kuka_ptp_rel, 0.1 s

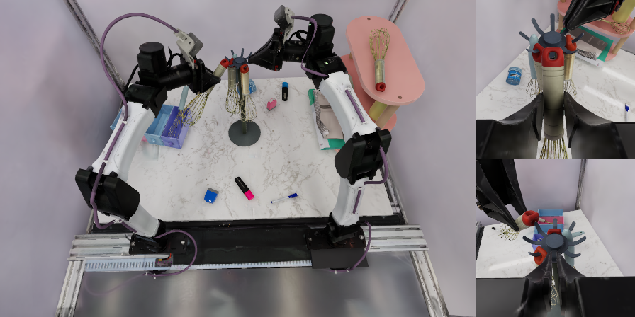R joints 14 111 117 -11 -62 -4, 452 -38 415, 22 97 -2, 97 -22 -2, 6. L joints -15 91 96 -19 41 8, 411 80 389, 52 -83 -19, -84 -54 4, 26. Camera -182 3 956, 48 2 -88, -2 -100 -3

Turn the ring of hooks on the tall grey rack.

R: GRIP(2.5)
L: PTP_REL {A1 0.05, A2 -0.01, A3 -0.09, A4 0.05, A5 0.05, A6 0.02}
L: GRIP(0.0)
